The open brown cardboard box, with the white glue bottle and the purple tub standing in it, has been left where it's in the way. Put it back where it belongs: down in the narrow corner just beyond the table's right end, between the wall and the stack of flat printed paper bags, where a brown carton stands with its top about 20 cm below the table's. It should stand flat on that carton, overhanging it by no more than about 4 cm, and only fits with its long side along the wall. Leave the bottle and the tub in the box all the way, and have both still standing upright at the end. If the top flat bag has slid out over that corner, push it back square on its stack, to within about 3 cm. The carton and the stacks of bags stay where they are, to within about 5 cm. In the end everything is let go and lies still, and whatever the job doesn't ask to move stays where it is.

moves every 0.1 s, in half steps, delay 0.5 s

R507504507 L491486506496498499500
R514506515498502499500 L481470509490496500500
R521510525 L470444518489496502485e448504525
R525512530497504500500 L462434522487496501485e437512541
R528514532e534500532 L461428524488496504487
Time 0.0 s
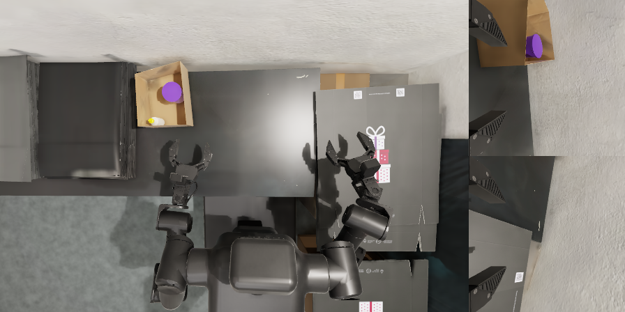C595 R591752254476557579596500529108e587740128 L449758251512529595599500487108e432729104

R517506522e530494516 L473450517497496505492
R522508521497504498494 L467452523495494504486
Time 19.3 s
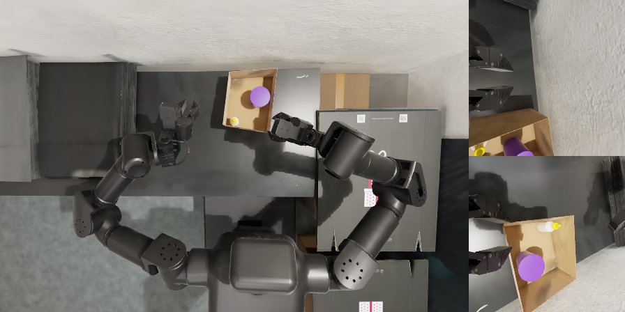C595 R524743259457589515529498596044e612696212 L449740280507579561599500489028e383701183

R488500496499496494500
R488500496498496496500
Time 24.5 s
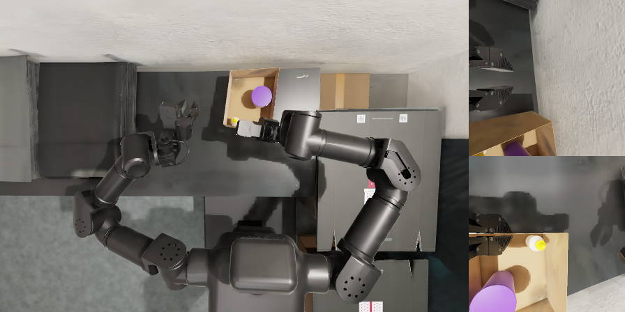C595 R505756257467594504517502599003e596677226 L449740280507579561599500489028e383701183

hold
hold
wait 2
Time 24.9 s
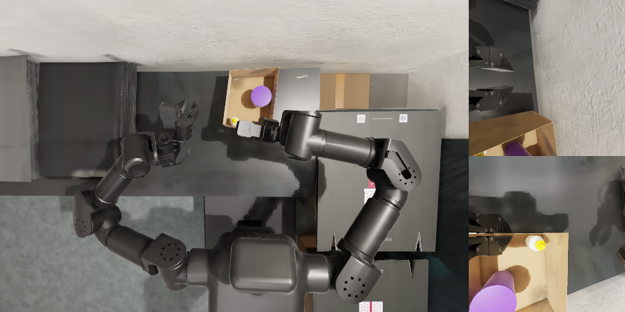C595 R505755257466594505517501599003e596677226 L449740280507579561599500489028e383701183

R504500501503504500498
R509498501503506500498
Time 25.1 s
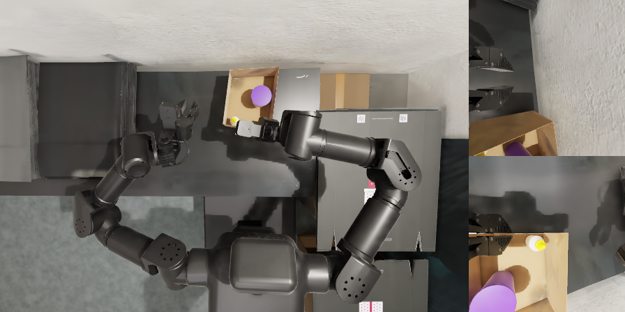C595 R505755257466594505517501599003e596677226 L449740280507579561599500489028e383701183

R520498502498512499498
R530498506497518500498
R540494513500526500498
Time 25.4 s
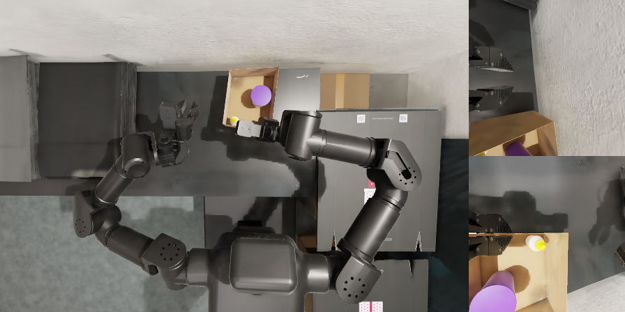C595 R504755257466594505517501599003e597677226 L449740280507579561599500489028e383701183

R547494516498530499498e530492485
R552492520497532500498e534486483
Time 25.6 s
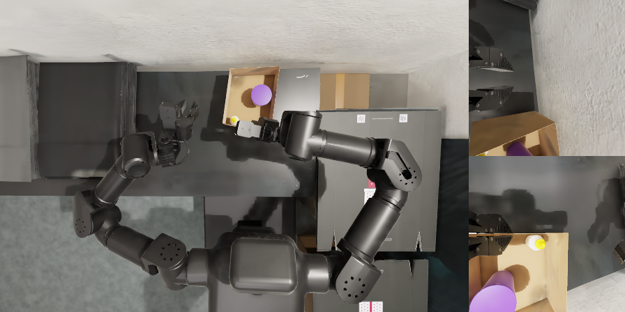C595 R505755258466594507518499598003e597677226 L449740280507579561599500489028e383701183

R559490527500536500498
R562490530501538498498
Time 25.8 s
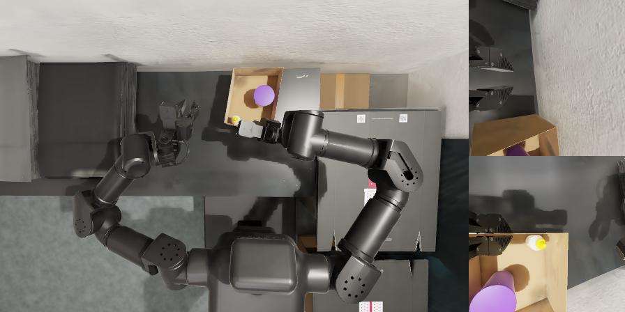C595 R506754258466594508523500597003e598677225 L449740280507579561599500489028e383701183

R560492526498536499498
R560496526498536499498
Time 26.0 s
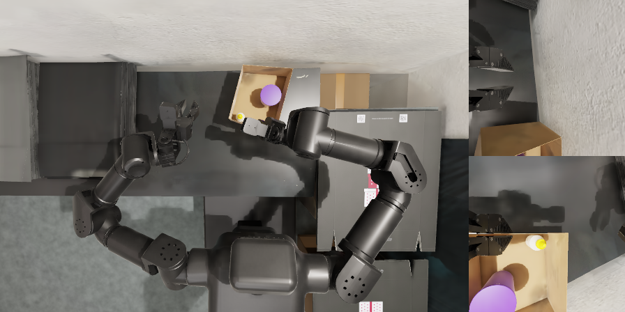C595 R510753259467594512532500595003e601677224 L449740280507579561599500489028e383701183

R564500528498536499498
R564502524498536499498
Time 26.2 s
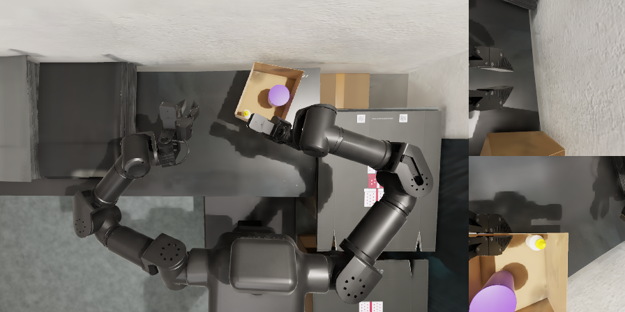C595 R515752261469594515543500590003e604676222 L449740280507579561599500489028e383701183

R566502525500536500498
R566504525500534500498
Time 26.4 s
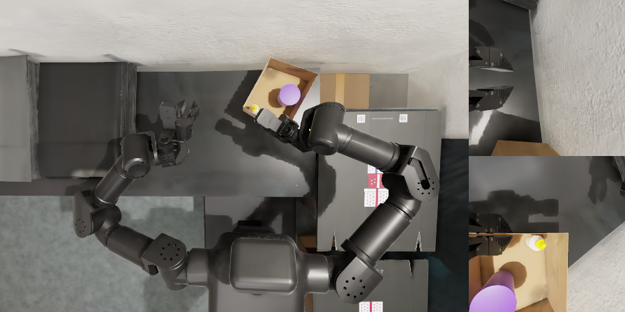C595 R521751264471594519555500584003e608675220 L449740280507579561599500489028e383701183

R567506526498534499498
R565508529497534500498
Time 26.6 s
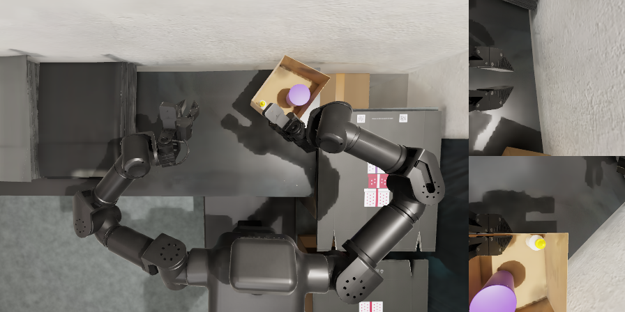C595 R529750268475594523568500574003e612675217 L449740280507579561599500489028e383701183

R566506535497534500498e517516483
R566506535498534499498e513516485
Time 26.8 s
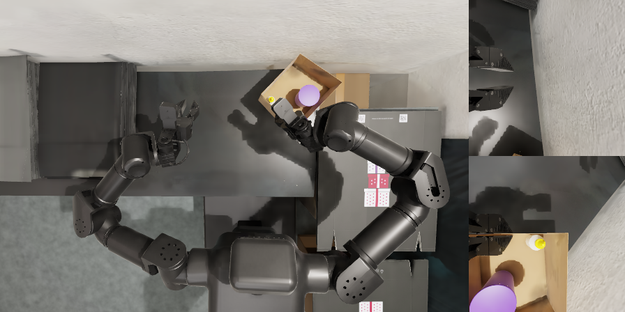C595 R533750270477594526575500566003e614675215 L449740280507579561599500489028e383701183

R563506535497532500498
R562506537497530500498
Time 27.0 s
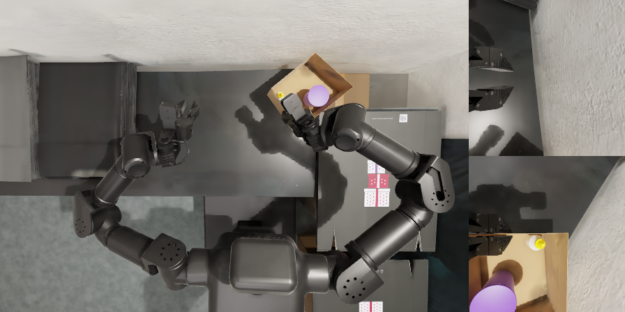C595 R540749273480594529582499557003e617675213 L449740280507579561599500489028e383701183

R564504541500530500498
R563506540498528499498
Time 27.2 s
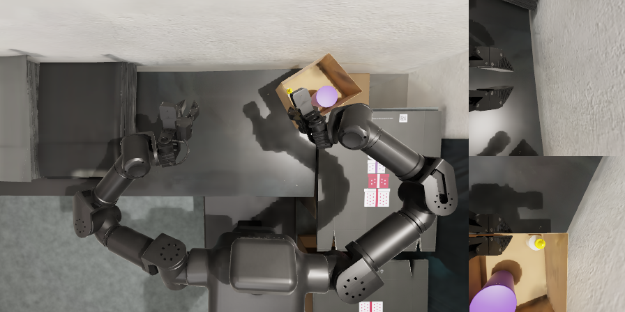C595 R546749276484594531589500546003e619676211 L449740280507579561599500489028e383701183

R563506540498526499498
R560506540498526499498
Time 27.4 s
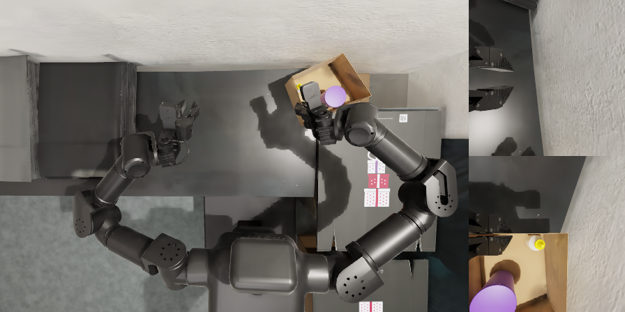C595 R553750280488594533593500536003e620677210 L449740280507579561599500489028e383701183

R557504538498524499498
R553504533500520500498
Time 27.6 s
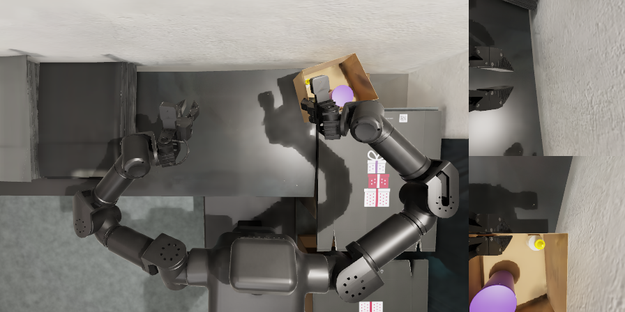C595 R559749285491594534597500525003e621677209 L449740280507579561599500489028e383701183

R554502528500518500498
R550502519497512500498e501510498
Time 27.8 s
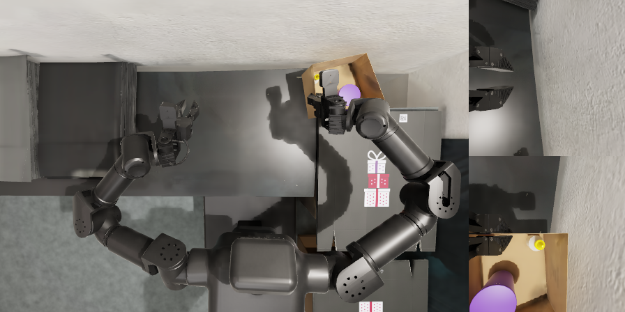C595 R565750289495594534599500516003e621677209 L449740280507579561599500489028e383701183

R550502513497508500498e502510497
R541504507
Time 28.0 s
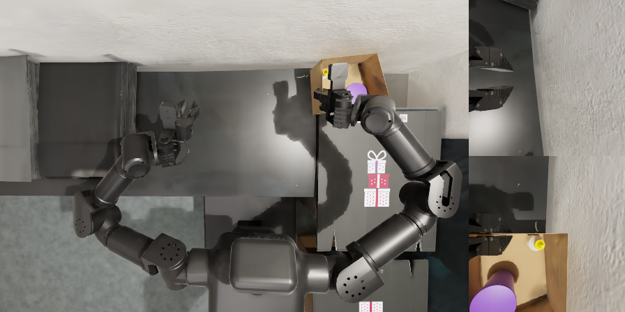C595 R571750293498594535600500507003e621677209 L449740280507579561599500489028e383701183

R538506505
R525504503
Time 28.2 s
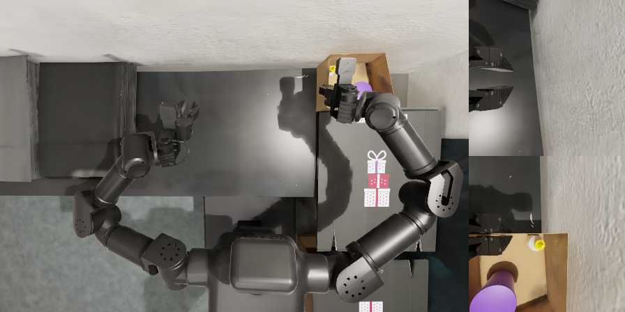C595 R576750297500594535600500500003e620677209 L449740280507579561599500489028e383701183

R522502501
R520502499500502500498
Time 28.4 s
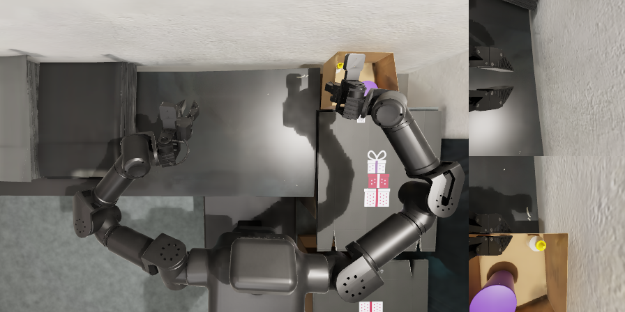C595 R581750299501594535600500496003e620678209 L449740280507579561599500489028e383701183

R520500499
R515500503
